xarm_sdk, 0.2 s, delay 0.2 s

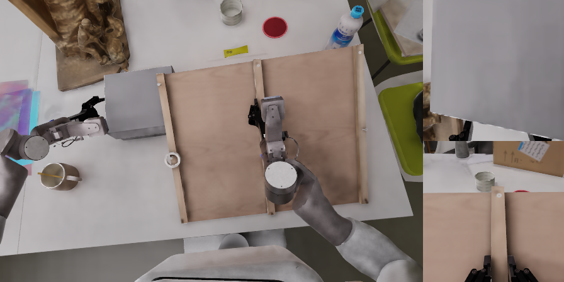R 439 -135 156, 92 0 -40, 0 -100 -1, 20. L 507 353 85, 55 -42 -73, -81 -3 -59, 69. Camera 157 -32 851, 26 7 -96, -10 -99 -9
right.set_servo_cartesian([438.7, -135.5, 156.2, -179.0, -66.4, -1.0])
right.set_gripper_position(247)
left.set_servo_cartesian([506.7, 353.0, 85.4, -141.0, -20.7, -103.7])
left.set_gripper_position(837)

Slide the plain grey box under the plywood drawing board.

right.set_gripper_position(0)
left.set_servo_cartesian([522.9, 266.9, 82.2, -138.3, -28.2, -111.0])
left.set_gripper_position(849)
